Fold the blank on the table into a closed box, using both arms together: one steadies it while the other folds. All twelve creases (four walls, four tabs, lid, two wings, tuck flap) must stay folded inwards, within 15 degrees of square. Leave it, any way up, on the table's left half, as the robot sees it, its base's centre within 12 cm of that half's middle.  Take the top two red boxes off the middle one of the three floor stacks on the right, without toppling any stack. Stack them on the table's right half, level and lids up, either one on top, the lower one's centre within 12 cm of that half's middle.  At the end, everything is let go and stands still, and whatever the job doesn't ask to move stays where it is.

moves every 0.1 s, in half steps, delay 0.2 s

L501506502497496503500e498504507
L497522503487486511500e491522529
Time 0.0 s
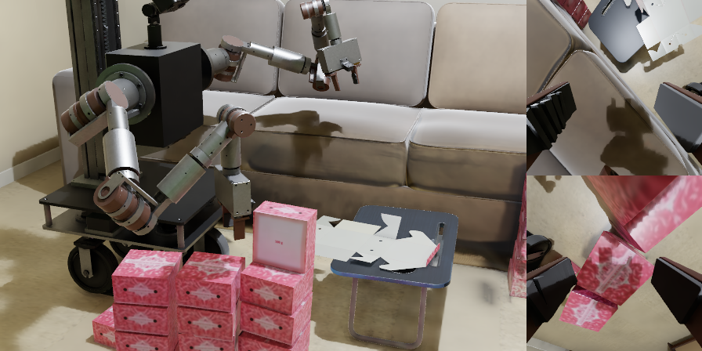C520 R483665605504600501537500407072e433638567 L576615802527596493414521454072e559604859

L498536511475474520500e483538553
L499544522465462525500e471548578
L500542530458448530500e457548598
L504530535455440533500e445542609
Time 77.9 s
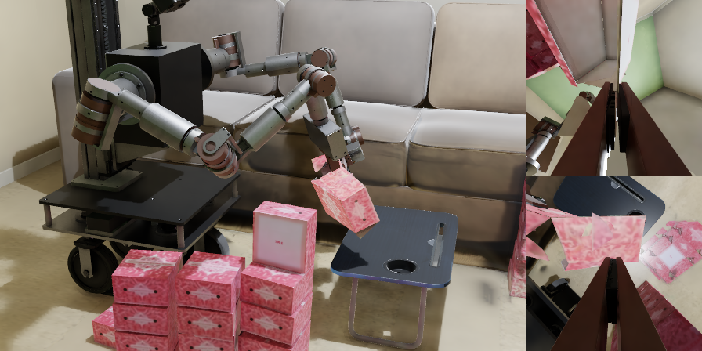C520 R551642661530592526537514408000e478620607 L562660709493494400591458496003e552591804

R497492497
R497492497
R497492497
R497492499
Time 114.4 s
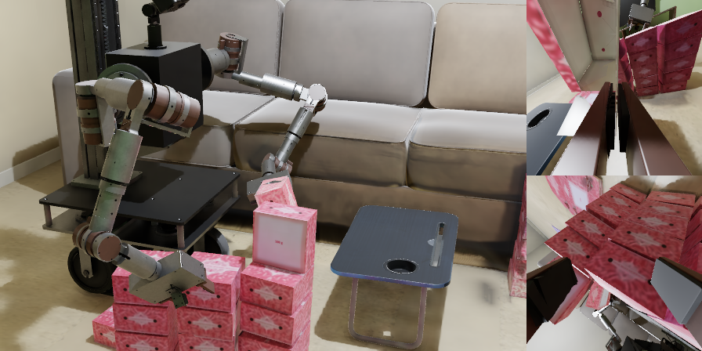C520 R465687568554567550417552519072e443571564 L506690705503518402406533504003e549626813

R500510500 L475510496503502501498
R500510500 L473510497503504501498
R501510502 L473510497
R501510502 L473510495500504500498
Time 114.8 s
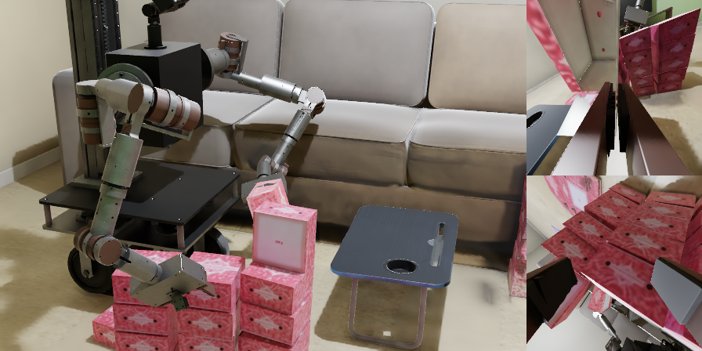C520 R465690568554567550417552519072e443573563 L501692704500519402406533506003e548628811

R500510500 L473510495
R498510501 L473508497
R499508503 L476508498501502502498
R501512502 L478510493
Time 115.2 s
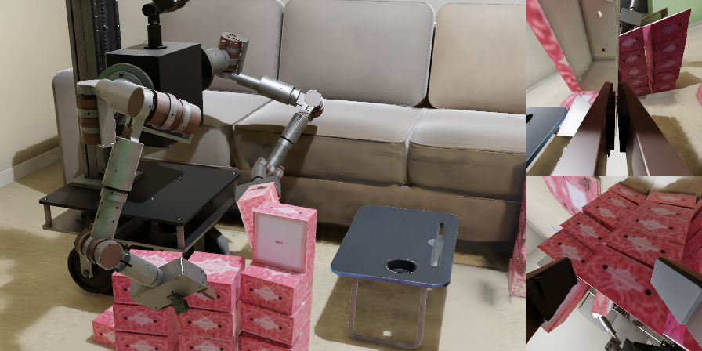C520 R465692569554567550417552519072e443575563 L495694703499519402406533508003e545630808

R501516502 L478510487500502500498
R501516502 L476510487500504500498
R501516504 L476510487
R501516504 L476510487501502502498
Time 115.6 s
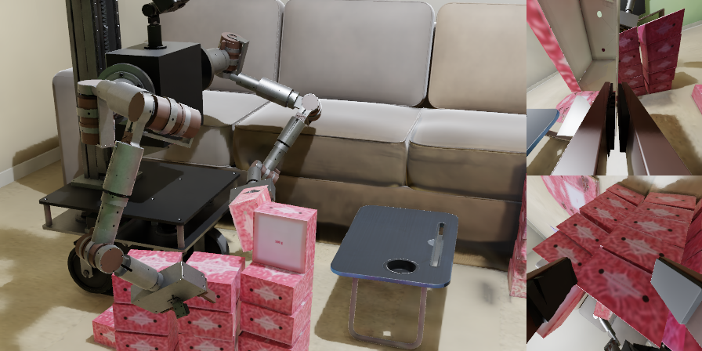C520 R465695569554567550417552519072e443577562 L491696701497520402406533510003e543633805

R501516502 L476512487
R499514503 L481510488500502500498
R499518503 L484508485
R501522504 L488508479
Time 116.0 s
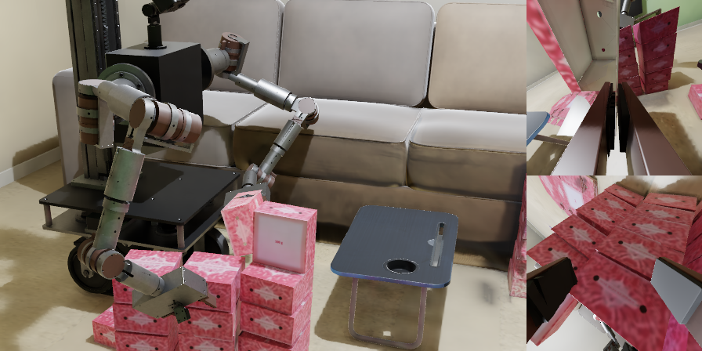C520 R465698570554567550417552519072e443581562 L486699699495520402406533511003e540635802

R499522504 L489510476
R499522504 L489510476
R501522504 L489508476
R501522504 L489508476e485498476
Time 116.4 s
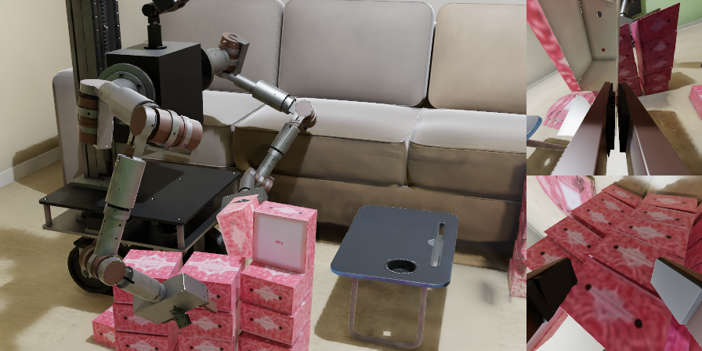C520 R466703570554567550417552519072e444585562 L484701694495520402406533512003e537637798

R499522504 L489510476500502500498
R499514504 L492506484
R501514504 L494506483
R501518504 L494508477
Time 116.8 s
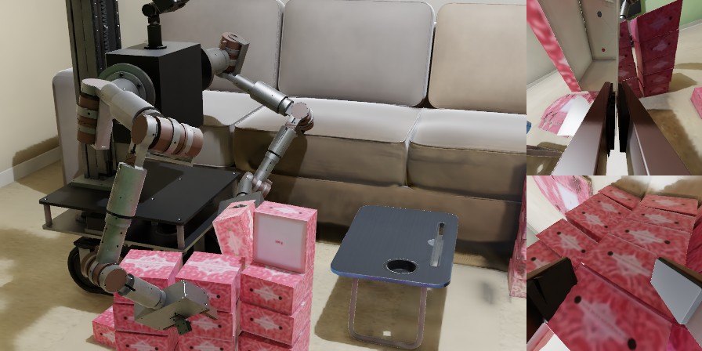C520 R466707571554567550417552519072e444589561 L482703689494520402406532512003e533638793

R500520506 L493508475
R500522506 L493508475
R502520506 L494506477
R501518504 L493506479
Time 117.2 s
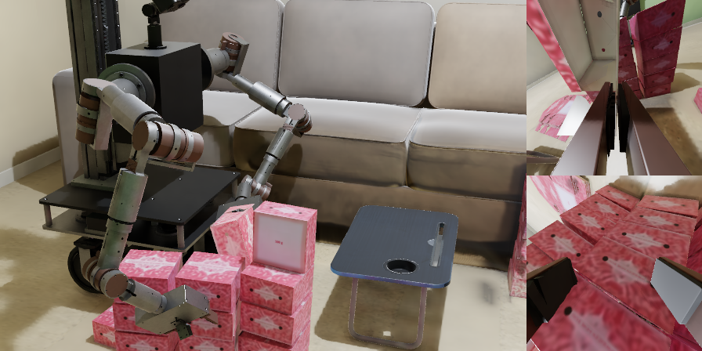C520 R466711572554567550417552519072e444592561 L481704684494520402406533513003e531638790

R499516504 L493506481
R499512504 L495504487
R501510504 L497504486
R500508506 L496504484
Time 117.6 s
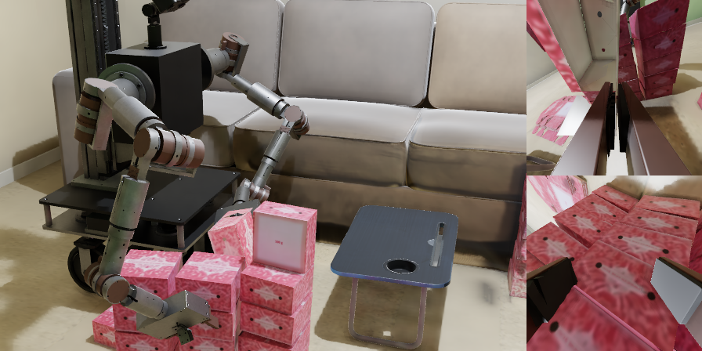C520 R466714573554567550417552519072e445595562 L480706680494520402406533513003e528639788

R500506506 L495502487
R502506506 L496502489
R502506506 L496502489e495510504
R502504506 L496500489e496512506
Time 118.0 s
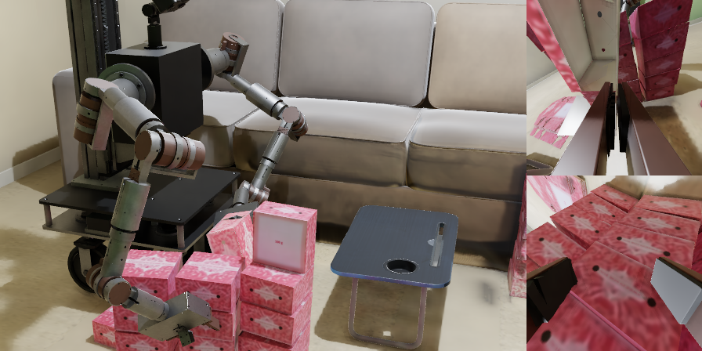C520 R467716574554567550417553519072e445596562 L479706677494520402406533513003e526640787

R501504504 L499502492
R501504504 L499502492
R501504504 L497500492
L498500494
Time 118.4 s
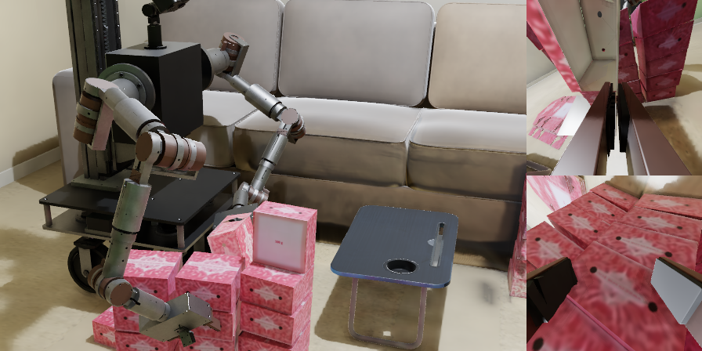C520 R467717575554567550417553519072e445597562 L479707675494520402406533512003e525641787

R499500503 L499500496
R499500504 L498500494
R501500504 L498500494e499510509
R501500504 L498500494e500512511
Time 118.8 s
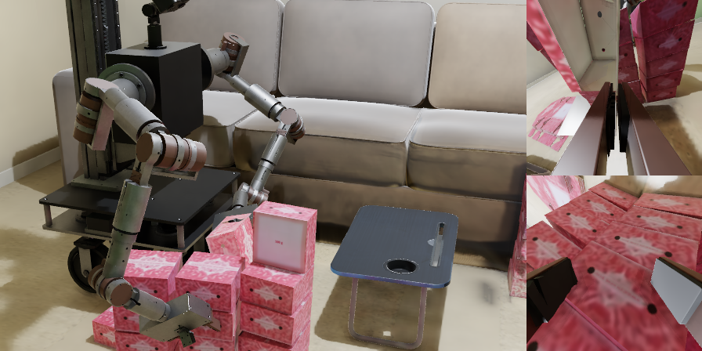C520 R467717575554568550417552519072e446597562 L479707674494520402406533512003e524642786

R501500504 L500498494
R501500504 L499500496
R501500504 L499500496
R501500504 L499500496
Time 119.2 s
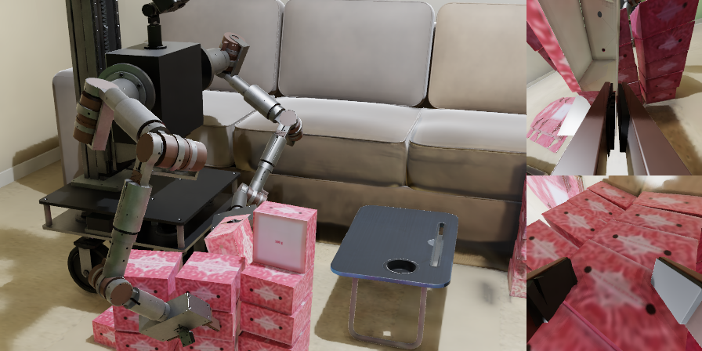C520 R467718576554568550417552519072e446597562 L478707673494520402406532512003e524643787

R501500504 L499500496
R501500504 L498500494
R501500504 L498500494e499510509
R501500504 L499498496e500512511
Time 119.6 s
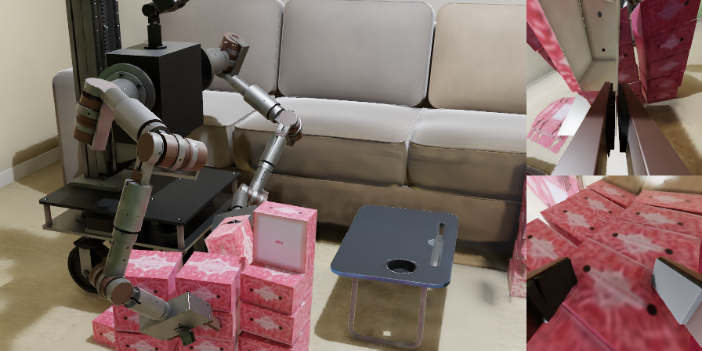C520 R467718577554568550417552519072e446597563 L478707672494520402406533512003e523643787

R501500504 L499498496
hold
hold
hold
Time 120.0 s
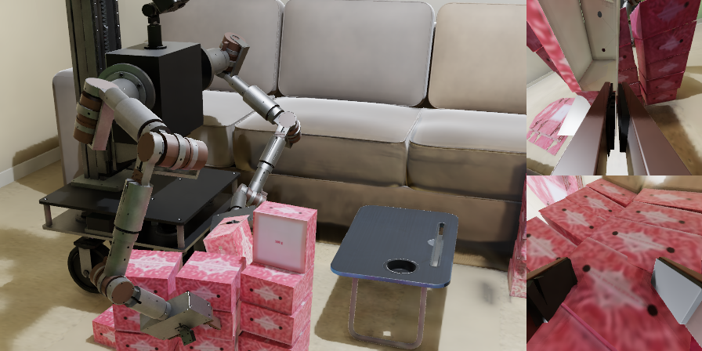C520 R467718578554568550417552519072e446597563 L478707671494520402406532512003e523644787

hold
L499500496
R503498501 L498500494
hold
R500500500499498498500 L499500496
L499500496
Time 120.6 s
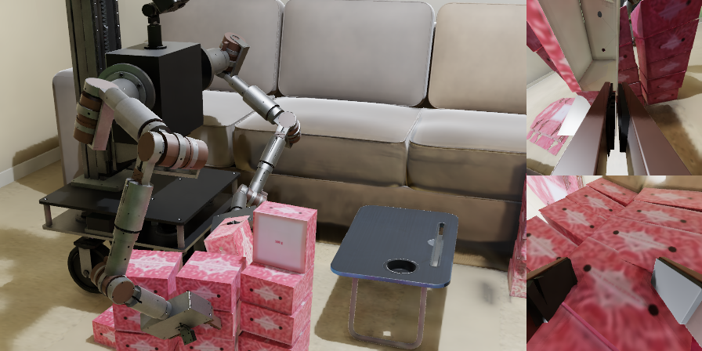C520 R467717578554568550417552519072e446597563 L478707671494520402406533512003e523644787

L499500496
R501500502 L499500496
L498500494e499510509
L500500494e500512511
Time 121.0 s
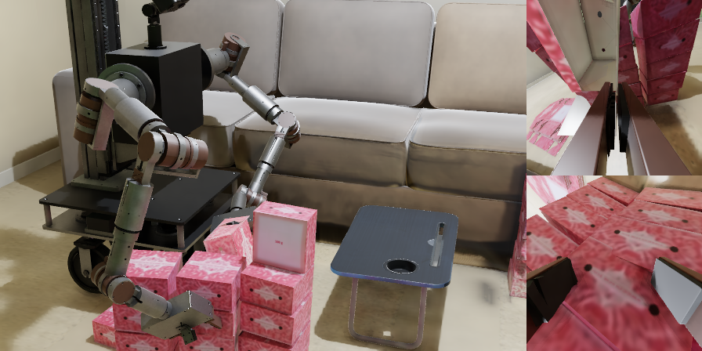C520 R468717578554567550417553518072e446597563 L478707670494520402406533512003e522645787

hold
R501500502 L499500496
L499500496
L499500496
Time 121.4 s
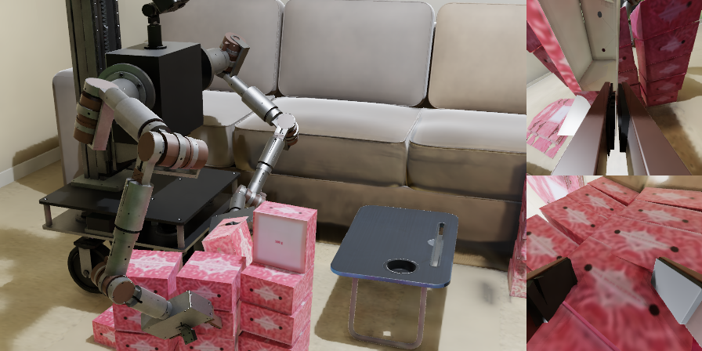C520 R468717578554567550417553518072e446597563 L477707669494520402406532512003e521646787

R501500502 L499500496
L499500496
L499500496
L498500494e496510508
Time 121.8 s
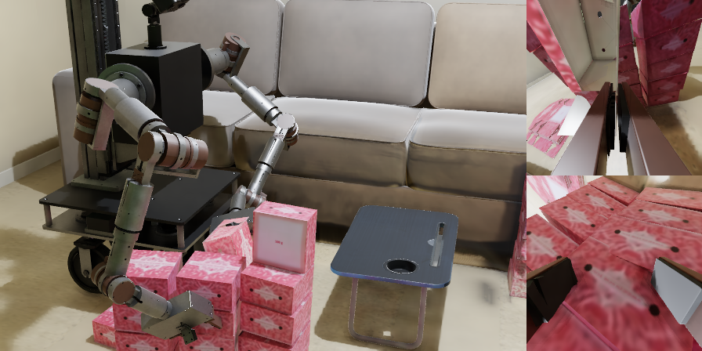C520 R468717578554567550417553518072e446597563 L477707668494520402406533512003e521646787

R501498502 L498500494e497512510
L501500496
L499500496
L499500496
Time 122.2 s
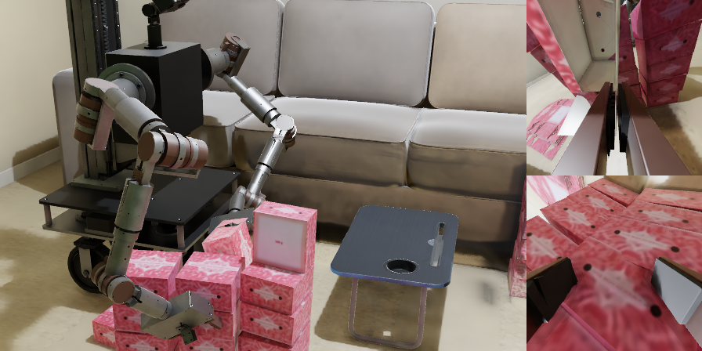C520 R468717578554568550417553519072e446597563 L477707667494520402406532512003e520648788

L499500496
L500500500
L500500500
hold
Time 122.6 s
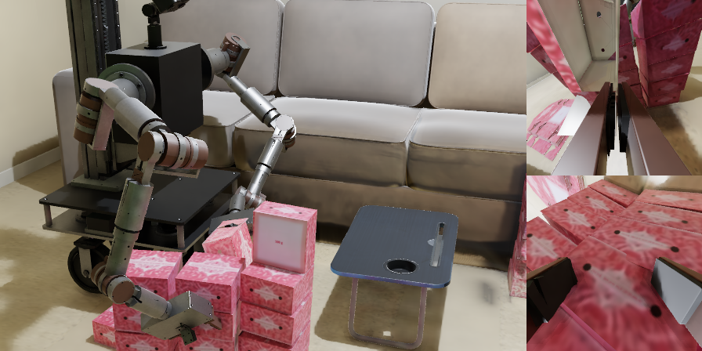C520 R468718578554568550417553519072e446597563 L477707667494520402406533512003e520648787

L501500502
R499500498 L499500504
hold
hold
hold
hold
L499500498
L501498496
L499498496
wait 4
L499500498
L499502496
L499502496
hold
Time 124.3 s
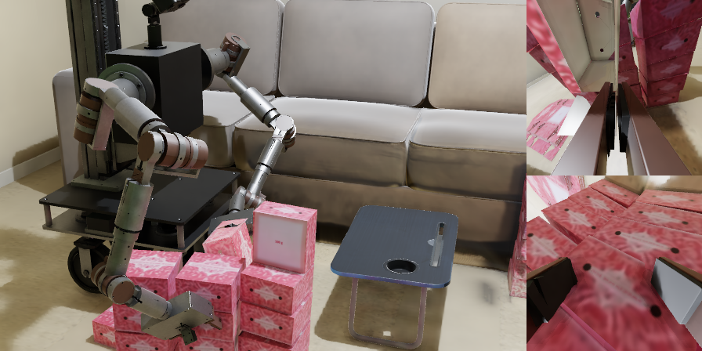C520 R468717577554568549417553519072e446597563 L476707666494520402406532512003e520648787

hold
hold
hold
L502498499
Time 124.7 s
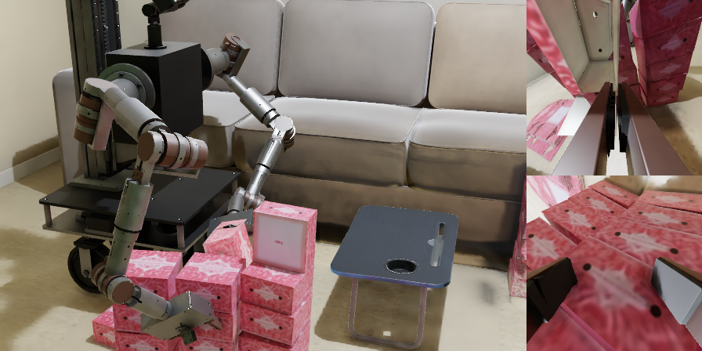C520 R468717577554568549417553519072e446597563 L476708666494521402406532513003e519648787

L504498499
L504498499
L506498498
L506498498
L506498498
L506498498
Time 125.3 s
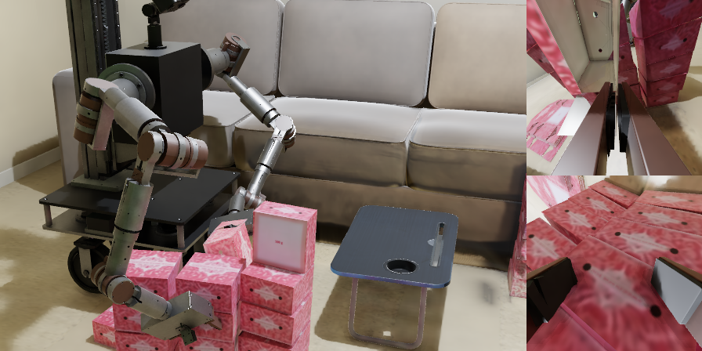C520 R468717577555568549417553519072e446597563 L476708666493521402406532513003e520648787

L506498500e502508512
R501500502501500502500 L506498500e502510512
hold
hold
